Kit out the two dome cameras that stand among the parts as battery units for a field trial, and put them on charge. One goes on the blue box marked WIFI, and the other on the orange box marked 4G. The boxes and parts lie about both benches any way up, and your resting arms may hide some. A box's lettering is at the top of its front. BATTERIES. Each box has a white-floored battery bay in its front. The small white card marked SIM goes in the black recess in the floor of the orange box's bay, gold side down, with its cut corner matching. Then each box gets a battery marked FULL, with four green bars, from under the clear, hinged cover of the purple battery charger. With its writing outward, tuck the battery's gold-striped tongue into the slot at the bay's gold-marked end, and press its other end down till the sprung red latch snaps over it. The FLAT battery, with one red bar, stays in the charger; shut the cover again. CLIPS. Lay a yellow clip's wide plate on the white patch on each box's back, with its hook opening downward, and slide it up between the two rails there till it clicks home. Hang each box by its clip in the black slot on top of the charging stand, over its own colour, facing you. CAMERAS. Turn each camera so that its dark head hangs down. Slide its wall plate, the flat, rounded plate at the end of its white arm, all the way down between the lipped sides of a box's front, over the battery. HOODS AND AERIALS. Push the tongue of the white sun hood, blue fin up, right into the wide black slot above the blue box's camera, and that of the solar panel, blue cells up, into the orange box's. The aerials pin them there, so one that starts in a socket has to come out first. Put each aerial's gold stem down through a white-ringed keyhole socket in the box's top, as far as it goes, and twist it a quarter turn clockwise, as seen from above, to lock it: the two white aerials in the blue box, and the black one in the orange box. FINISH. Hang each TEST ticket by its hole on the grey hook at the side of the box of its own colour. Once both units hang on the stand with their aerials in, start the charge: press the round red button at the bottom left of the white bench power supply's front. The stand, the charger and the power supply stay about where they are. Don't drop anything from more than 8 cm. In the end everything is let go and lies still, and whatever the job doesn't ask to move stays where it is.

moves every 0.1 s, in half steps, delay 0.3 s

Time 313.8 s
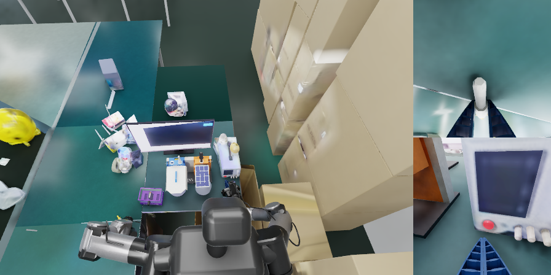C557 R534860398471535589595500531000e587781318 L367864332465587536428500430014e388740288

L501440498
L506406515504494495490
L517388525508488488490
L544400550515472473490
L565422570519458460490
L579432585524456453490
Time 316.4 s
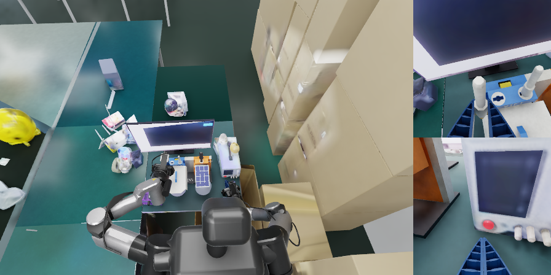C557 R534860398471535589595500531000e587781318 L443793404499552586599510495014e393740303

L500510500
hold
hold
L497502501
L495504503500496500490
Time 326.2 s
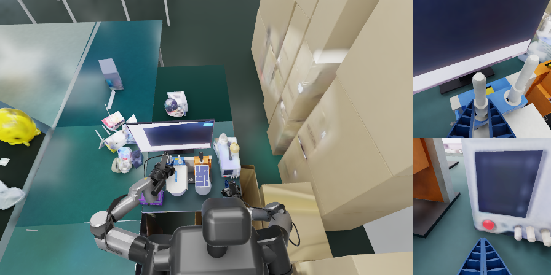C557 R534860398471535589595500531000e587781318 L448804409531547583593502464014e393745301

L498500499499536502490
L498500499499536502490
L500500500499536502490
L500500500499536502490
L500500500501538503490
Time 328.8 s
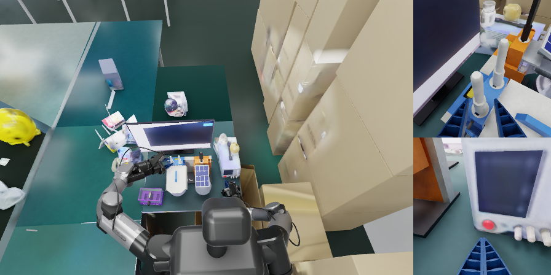C557 R534860398471535589595500531000e587781318 L446803407570548553559503419032e400732314

L429442447
L447456464
L466472476
L485488489
L493496496
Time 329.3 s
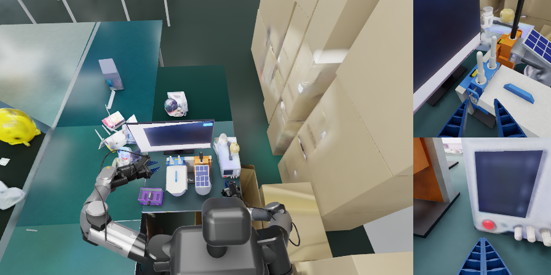C557 R534860398471535589595500531000e587781318 L430790394570548553559504419032e393723302

hold
hold
R501498509
R501498515
R499496521503500499500
R499494523
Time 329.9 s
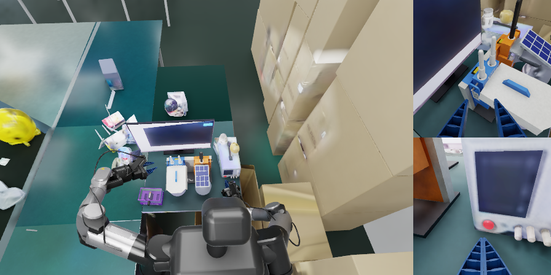C557 R535861398471535589595500531000e587781318 L427787392570548553559504419032e392721300

R498494518
R499494516
R498498512
R499498510
R497498508
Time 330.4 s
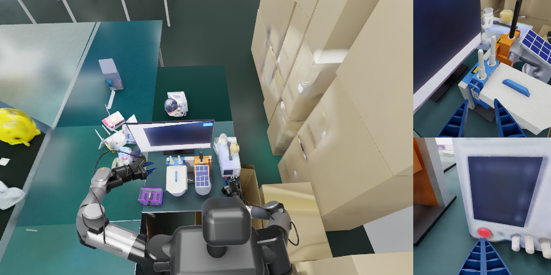C557 R535860402471534589595499531000e585780319 L427787392570548553559504419032e392721300

R497496508
R497496508
R497496508
R497498508
R497498508
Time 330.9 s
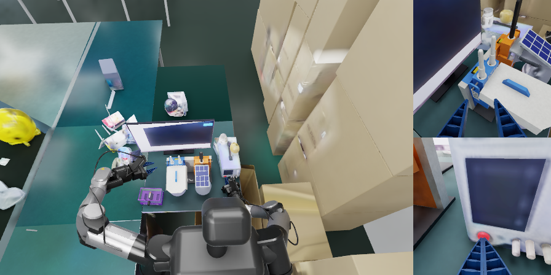C557 R535860404471534589595499531000e585780319 L427787392570548553559504419032e392721300

R499498508
R499496508
R499496508
R499496510
R499496510
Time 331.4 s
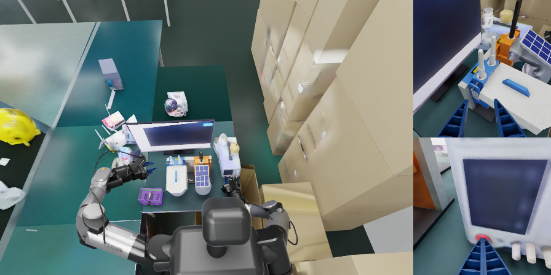C557 R535860405471534589595500531000e584780320 L427787392570548553559504419032e392721300

R499496510
R500494513
R500492513
R502492513
R501492515
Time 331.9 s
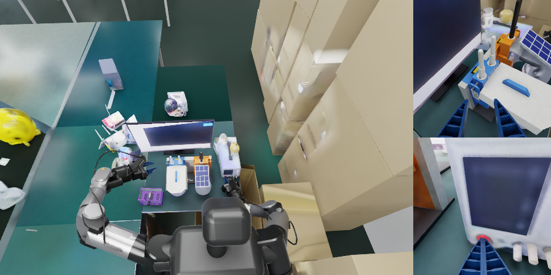C557 R534861405471535589595500531000e583781320 L427787392570548553559504419032e392721300

R501492515
R503490516
R504490514
R504490514
R504492512
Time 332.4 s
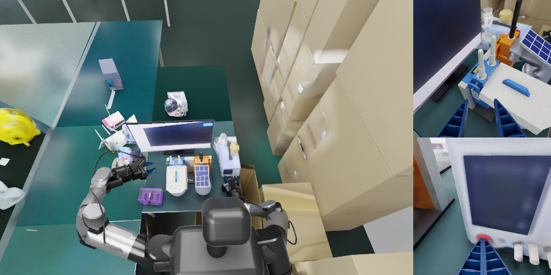C557 R534861406471535589595500531000e582781320 L427787392570548553559504419032e392721300

R504492512
R504492512
R505492510
R503490509
R503490509
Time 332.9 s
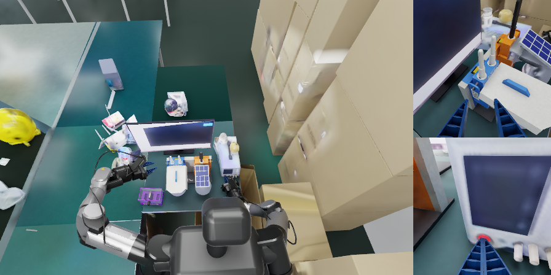C557 R534861406470535589595500532000e582781320 L427787392570548553559504419032e392721300

R506490481
R507490454
R509476416
R508456398
R507456422
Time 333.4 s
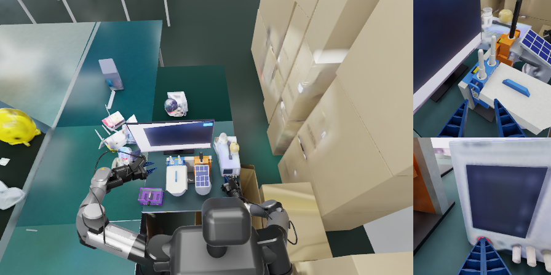C557 R534859405471533590595499531000e585780320 L427787392570548553559504419032e392721300

R504470449
R504486476e524496485
R504500489e511502487
R501504496
R501502496
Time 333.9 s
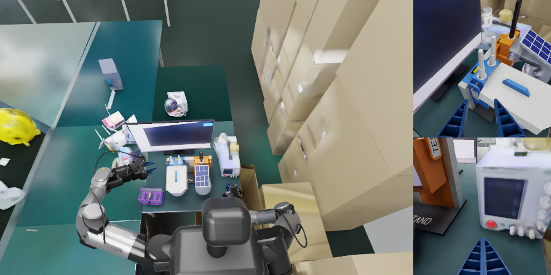C557 R535850388471533590595499531000e597776316 L427787392570548553559504419032e392721300

R499504496
R499504496
hold
hold
hold
R500500500500500500540
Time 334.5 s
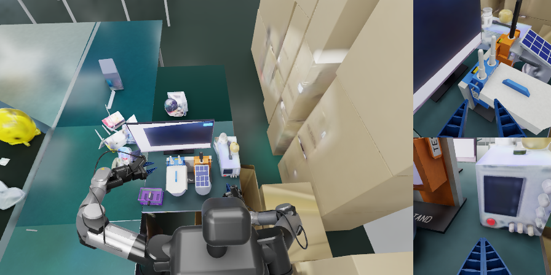C557 R536850387471534590595500531000e598776315 L427787392570548553559504419032e392721300

R500500500500500500540
R500500500500500500540
R500500500500500500530
R500500500500500500517
R500500500500500500506
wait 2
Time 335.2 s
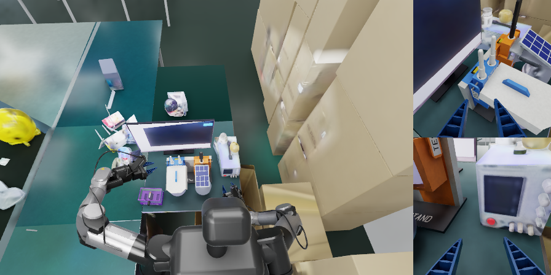C557 R536850387471534589595500531056e598776315 L427787392570548553559504419032e392721300

hold
hold
hold
hold
hold
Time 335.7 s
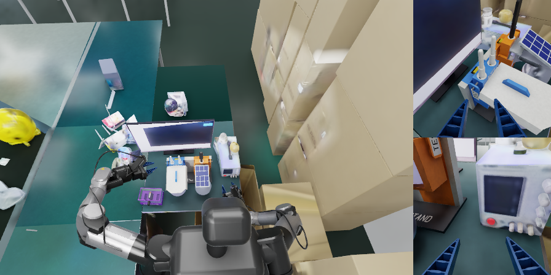C557 R536850387471534589595500531059e598776315 L427787392570548553559504419032e392721300

hold
hold
hold
hold
hold
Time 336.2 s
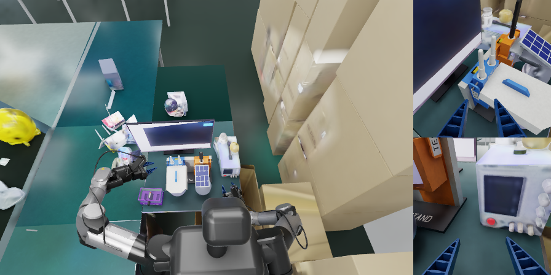C557 R536850387471534589595500531059e598776315 L427787392570548553559504419032e392721300

hold
hold
hold
hold
